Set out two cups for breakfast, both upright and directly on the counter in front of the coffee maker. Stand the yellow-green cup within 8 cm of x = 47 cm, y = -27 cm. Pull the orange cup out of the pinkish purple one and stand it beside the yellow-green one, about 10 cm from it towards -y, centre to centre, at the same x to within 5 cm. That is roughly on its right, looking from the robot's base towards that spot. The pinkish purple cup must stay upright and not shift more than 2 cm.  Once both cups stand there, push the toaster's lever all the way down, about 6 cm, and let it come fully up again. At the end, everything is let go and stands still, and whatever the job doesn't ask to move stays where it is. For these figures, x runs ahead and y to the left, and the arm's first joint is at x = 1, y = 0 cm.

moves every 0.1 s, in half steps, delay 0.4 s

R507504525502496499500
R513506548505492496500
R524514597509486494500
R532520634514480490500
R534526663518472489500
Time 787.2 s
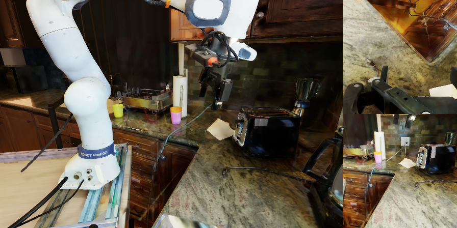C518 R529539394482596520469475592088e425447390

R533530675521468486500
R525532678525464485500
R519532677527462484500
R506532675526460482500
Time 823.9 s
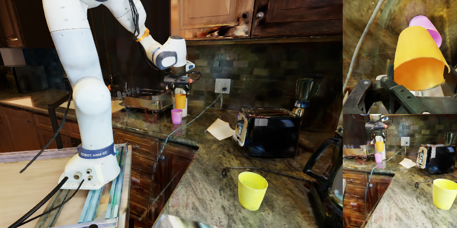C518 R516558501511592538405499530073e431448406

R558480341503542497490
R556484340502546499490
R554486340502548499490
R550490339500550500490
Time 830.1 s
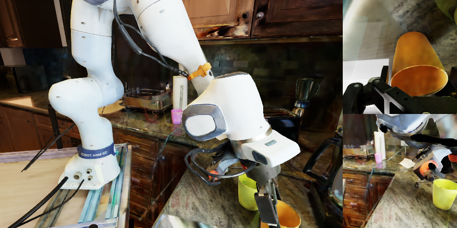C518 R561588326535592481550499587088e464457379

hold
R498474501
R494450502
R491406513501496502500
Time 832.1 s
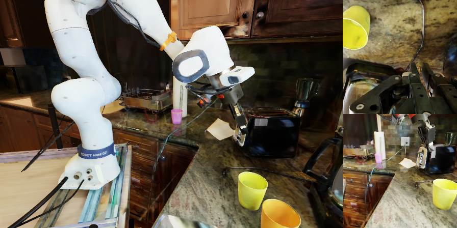C518 R561559391542590494515500599005e432447403

R553498641500488494500
R574502596501492496500
R586510557
R569514525
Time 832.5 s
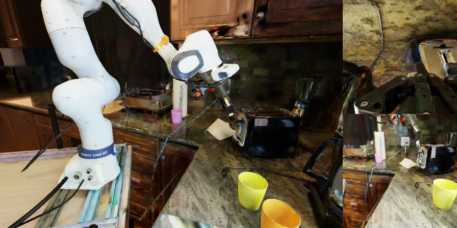C518 R560559415545590498504500600000e431447406

R551514511506504500500
R529510509506504500500
R518504512
R509502512
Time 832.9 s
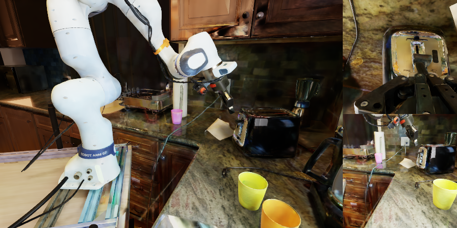C518 R568558430547588499498502600000e437448407

R507500511
R506502507
R505502503
R504502501
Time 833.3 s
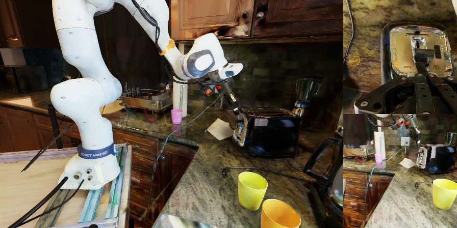C518 R571559430546589501499500600000e442448406

R504502501
hold
hold
hold
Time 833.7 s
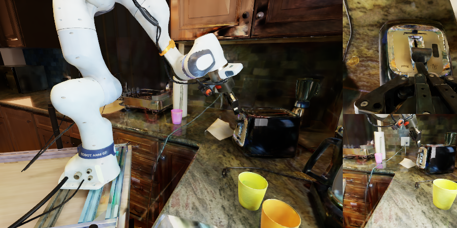C518 R571559431546589500500500600000e443448405

hold
hold
R504512505
R509524512
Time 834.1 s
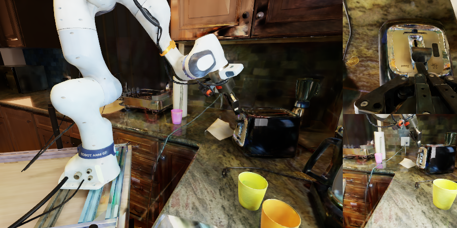C518 R572559431546589501500499600000e444449405

R512538515500502500500
R514548515
R513554511
R510556506
R507556504
